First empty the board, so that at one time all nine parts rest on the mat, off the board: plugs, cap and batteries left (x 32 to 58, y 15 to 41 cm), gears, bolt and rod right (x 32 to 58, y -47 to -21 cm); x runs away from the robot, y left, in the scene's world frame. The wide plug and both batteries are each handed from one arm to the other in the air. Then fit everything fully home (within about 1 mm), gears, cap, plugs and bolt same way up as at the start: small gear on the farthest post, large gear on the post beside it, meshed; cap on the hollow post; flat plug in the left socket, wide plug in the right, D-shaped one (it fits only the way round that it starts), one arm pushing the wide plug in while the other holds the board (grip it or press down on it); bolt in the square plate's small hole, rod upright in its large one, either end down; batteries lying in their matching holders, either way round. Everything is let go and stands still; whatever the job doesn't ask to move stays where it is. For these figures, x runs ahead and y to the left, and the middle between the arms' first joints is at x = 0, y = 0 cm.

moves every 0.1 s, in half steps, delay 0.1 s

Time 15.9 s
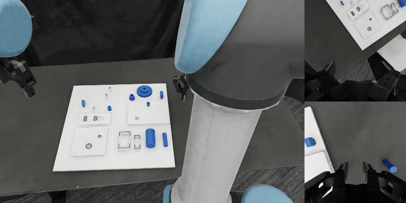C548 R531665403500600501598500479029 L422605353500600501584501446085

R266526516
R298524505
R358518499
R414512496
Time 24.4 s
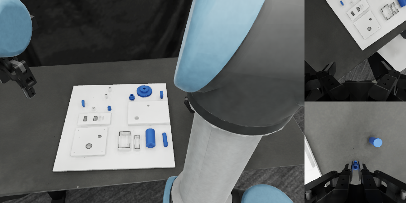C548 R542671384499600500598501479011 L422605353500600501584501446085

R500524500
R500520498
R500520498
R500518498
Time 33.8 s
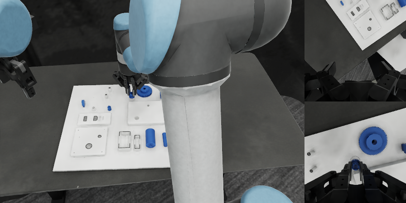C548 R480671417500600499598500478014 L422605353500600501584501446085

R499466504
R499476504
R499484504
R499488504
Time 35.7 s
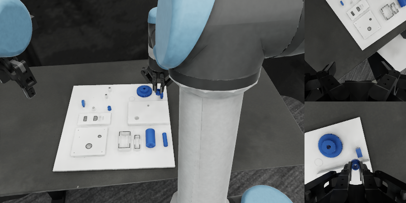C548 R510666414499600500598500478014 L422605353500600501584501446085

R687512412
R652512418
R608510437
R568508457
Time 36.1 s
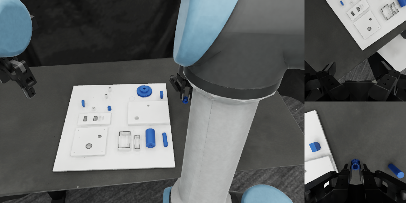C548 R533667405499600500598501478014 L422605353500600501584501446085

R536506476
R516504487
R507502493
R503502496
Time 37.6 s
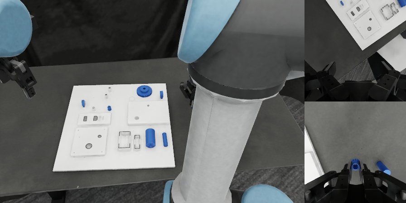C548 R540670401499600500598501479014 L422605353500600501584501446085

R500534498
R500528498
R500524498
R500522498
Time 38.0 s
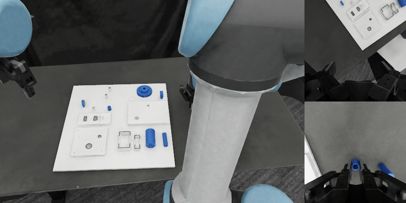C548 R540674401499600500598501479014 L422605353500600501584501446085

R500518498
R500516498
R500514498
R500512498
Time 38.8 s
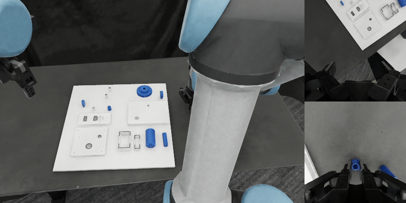C548 R540676401499600500598501479014 L422605353500600501584501446085

R500504498500500500516
R500502498500500500516
R500502500500500500516
R500500500500500500516
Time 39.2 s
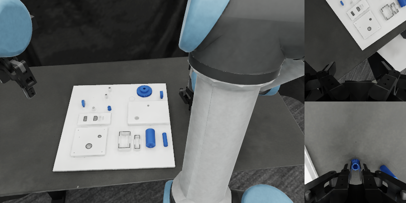C548 R540677400499600500598501479014 L422605353500600501584501446085

R500500500500500500514
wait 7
R500488500
R500476500
R500464500
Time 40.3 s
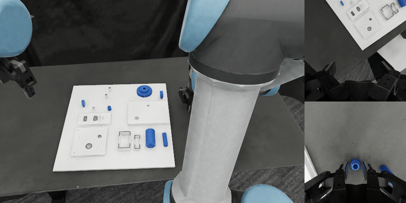C548 R540677400499600500598501479029 L422605353500600501584501446085

R500466500
R500470502
R500478502
R500482502500500498516
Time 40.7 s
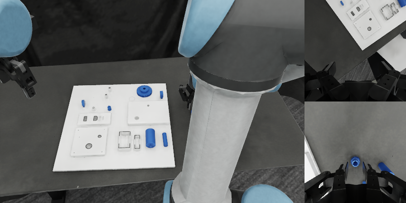C548 R539673400499600500598501479029 L422605353500600501584501446085

R500484502500500498516
R500488502500500500516
R500490502500500500516
R500494502502500500509
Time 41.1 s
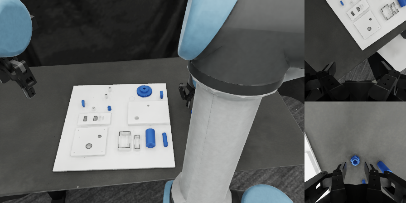C548 R540672400500600500598500479041 L422605353500600501584501446085

R500494502
R499496504
R500496502
hold
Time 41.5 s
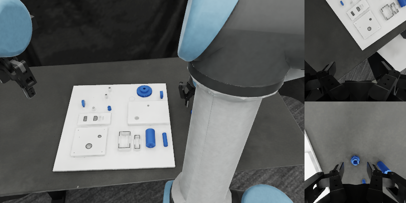C548 R540671400500600500598500479045 L422605353500600501584501446085

hold
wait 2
R485500516
R442494555
R375490603
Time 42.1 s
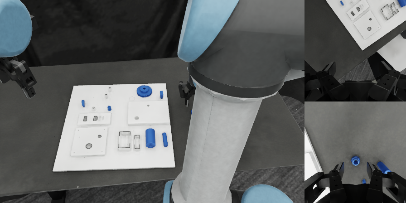C548 R539671401500600501598500479045 L422605353500600501584501446085

R302488641
R324490621
R281494622
R268500603
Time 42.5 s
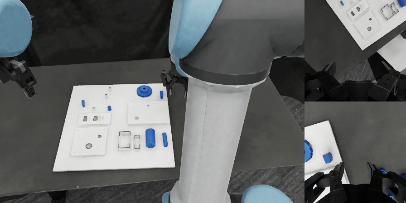C548 R522669415500600501598501479045 L422605353500600501584501446085

R313504574
R341506555
R396506529
R437506516
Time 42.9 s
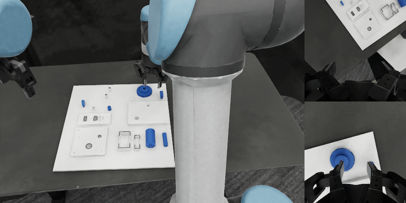C548 R498669425499600501598501479045 L422605353500600501584501446085

R464506508
R483506503
R492504501
R496504499
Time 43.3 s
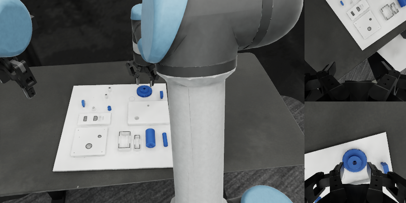C548 R493669427500600501598501479045 L422605353500600501584501446085

hold
hold
hold
hold
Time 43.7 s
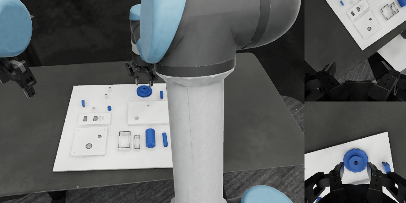C548 R492669427500600501598500479045 L422605353500600501584501446085

hold
R502512500
R502536500
R502548500
R502544500
R500532500
R500520500
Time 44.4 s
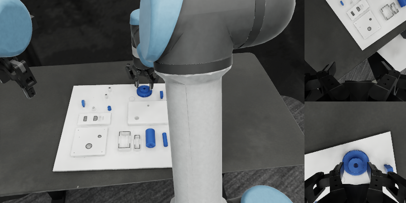C548 R492674427500600501598500478045 L422605353500600501584501446085

R500510500
R500506500
hold
hold
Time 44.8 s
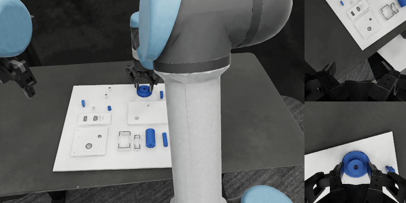C548 R492675427500600501598500478045 L422605353500600501584501446085

hold
hold
R500500500498500500489
R500498500498500500489
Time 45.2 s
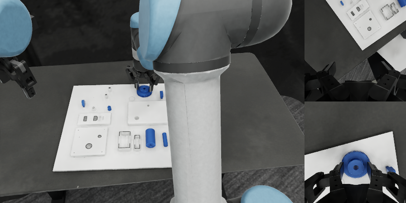C548 R492676427500600501598500478045 L422605353500600501584501446085

R500498500498500500460
R500498502500500500460
R500498502500500500460
R500498502500500500466
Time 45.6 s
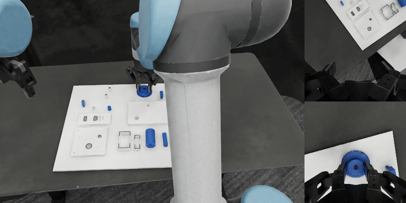C548 R492676427500600500598500478032 L422605353500600501584501446085

R500500500500500500469
R500500500500500500469
R500500500500500500469
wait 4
R500488500
R500476500
R500464500
R500454500
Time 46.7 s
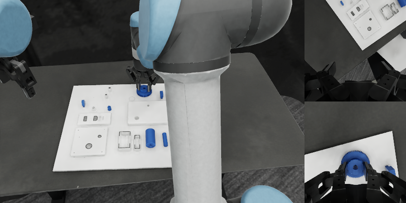C548 R492675427500600500598500478031 L422605353500600501584501446085

R500448502
R500446502
R500452502
R500464502
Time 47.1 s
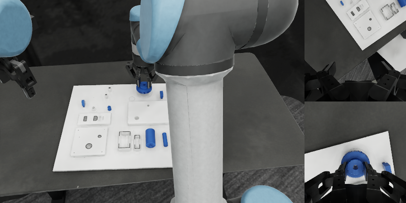C548 R492670427500600499598500479031 L422605353500600501584501446085

R500476500
R500484500
R500488500
R500490502
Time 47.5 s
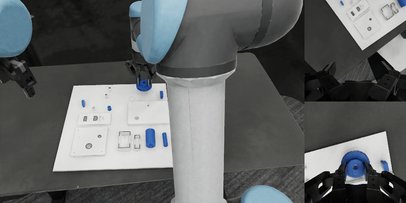C548 R492667427500600499598500479031 L422605353500600501584501446085

R500492502
R500492502
R500494502
hold
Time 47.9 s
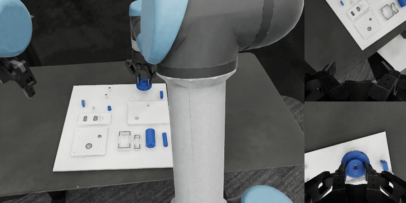C548 R492666427500600500598500479031 L422605353500600501584501446085

hold
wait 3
R530504501
R607506502
R700508493
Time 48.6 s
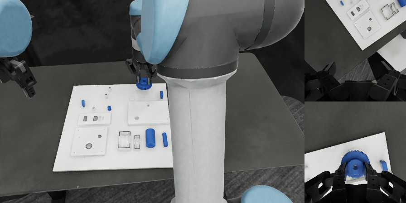C548 R493666427500600500598500479031 L422605353500600501584501446085

R778510473
R738510473
R739510455
R692510453
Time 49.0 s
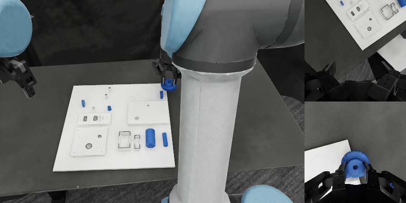C548 R520666426500600500598500479031 L422605353500600501584501446085

R636508462
R586506472
R545504483
R522504491
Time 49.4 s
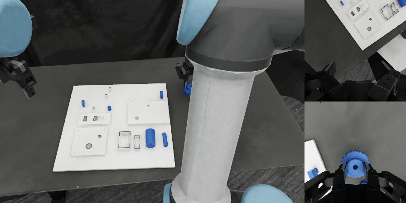C548 R538667422500600500598500479031 L422605353500600501584501446085

R509502495
R505502497
hold
hold
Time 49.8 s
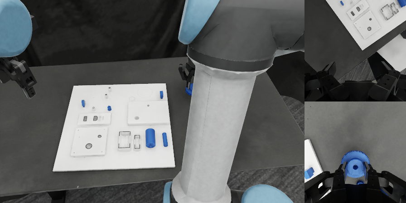C548 R540667421500600500598500478031 L422605353500600501584501446085

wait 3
R498508502
R498516502
R500524500
R498530500
R498532500
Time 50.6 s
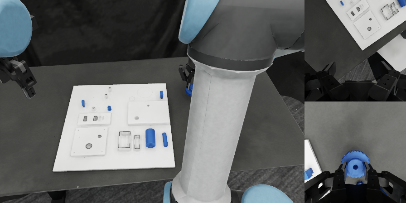C548 R541669421500600500598500479031 L422605353500600501584501446085

R498534500
R498528500
R498528498
R498528498
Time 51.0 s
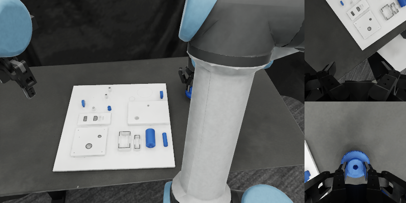C548 R541672421500600500598500479031 L422605353500600501584501446085

R498524498
R498524498
R498524498
R498520498
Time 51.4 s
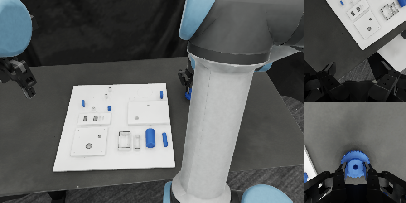C548 R541674421500600500598500479031 L422605353500600501584501446085

R498518500
R498516500
R498514500
R498510498
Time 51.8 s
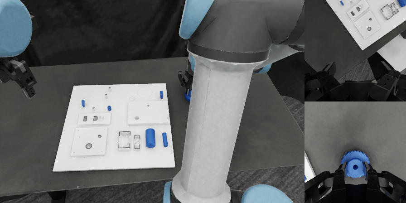C548 R541676421500600500598500479031 L422605353500600501584501446085

R498508498
R498506498
R498506498
R498506498500500500515
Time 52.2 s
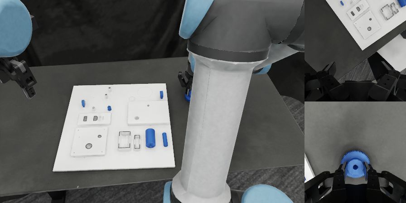C548 R541677421500600500598500479031 L422605353500600501584501446085

R498504500500500500515
R500502500500500500515
R500500500500500500515
R500500500500500500515
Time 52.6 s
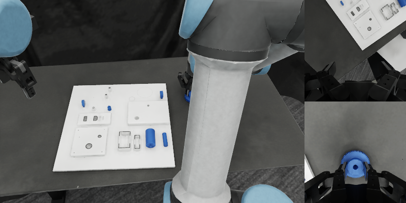C548 R540677421500600500598500479037 L422605353500600501584501446085

hold
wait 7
R500488500
R500476500
R500464500
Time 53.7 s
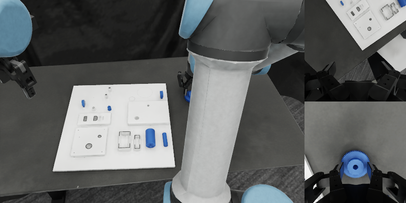C548 R540677421500600500598500479045 L422605353500600501584501446085

R500464502
R502472502
R502480502
R502488502
